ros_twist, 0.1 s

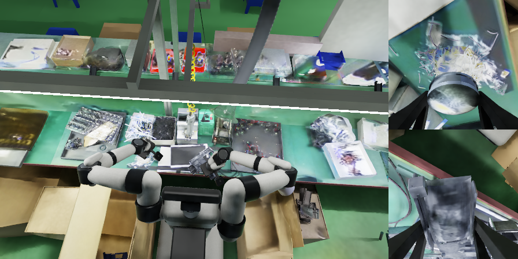R 299 -75 87, 14 11 -98, -55 84 2, 48. L 382 299 72, 8 16 -98, -88 47 1, 52. Camera -199 -13 1343, 52 3 -86, 7 -100 1

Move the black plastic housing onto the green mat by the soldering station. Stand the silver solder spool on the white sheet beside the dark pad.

right_twist: {linear: {x: 0.044, y: -0.161, z: 0.007}, angular: {x: 0.03, y: -0.02, z: 1.38}}
right_gripper: {position: 0.034}
left_twist: {linear: {x: 0.040, y: -0.221, z: -0.043}, angular: {x: 0.05, y: 0.02, z: -0.52}}
left_gripper: {position: 0.039}
